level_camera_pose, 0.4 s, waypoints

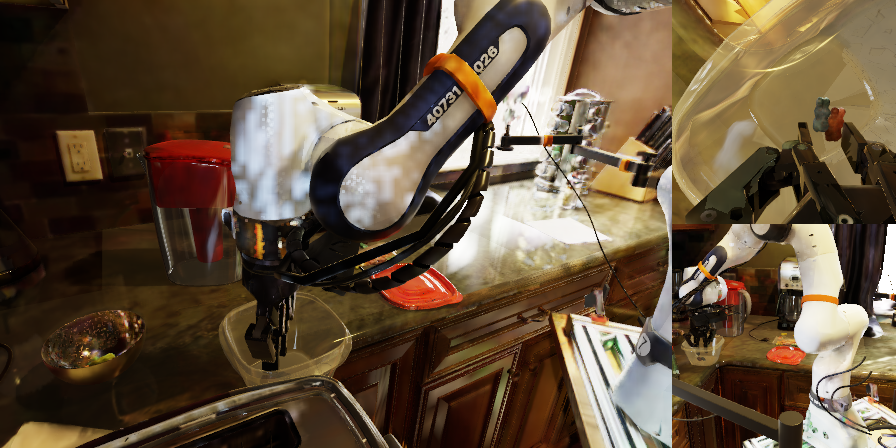R -69 368 413, -1 100 0, -16 0 -99, 31. Camera 409, 1 38 92, 100 -4 0
R483592353499600500484500401031

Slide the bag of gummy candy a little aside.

R484573357500600500482500402031
